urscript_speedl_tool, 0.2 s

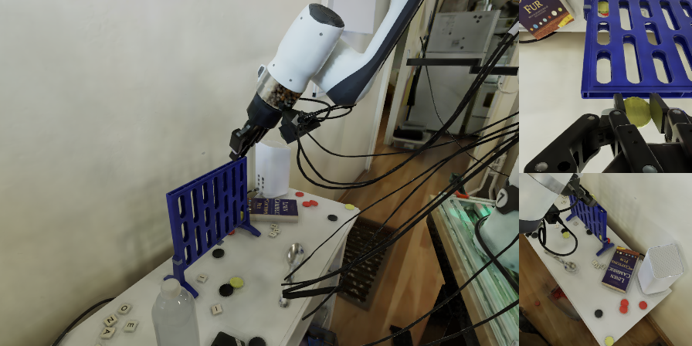R -48 229 616, -47 83 30, -53 1 -85, 31. Camera 503, 1 42 91, 100 -1 0

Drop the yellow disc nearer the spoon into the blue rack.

speedl(in_tool([0.005, 0.000, 0.015, 0.00, 0.00, 0.00]), a=5)
rq_move(255)
